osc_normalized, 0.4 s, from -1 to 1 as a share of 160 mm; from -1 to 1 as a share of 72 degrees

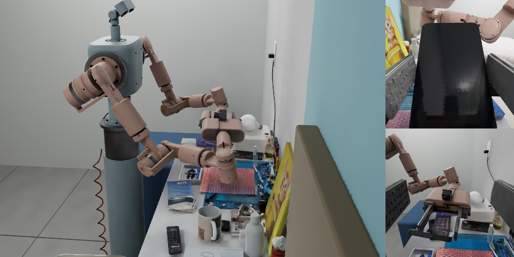R 460 -209 326, -8 99 8, 100 8 -3, 81. L 424 -122 217, -8 -99 -6, -99 8 9, 71. Camera 515 -1840 866, -10 93 -34, 99 10 0

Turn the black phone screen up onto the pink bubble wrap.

[0.000, 0.000, 0.000, 0.000, 0.000, 0.000, -1.00, 0.126, 0.036, -0.796, 0.408, -0.042, 0.005, -0.61]
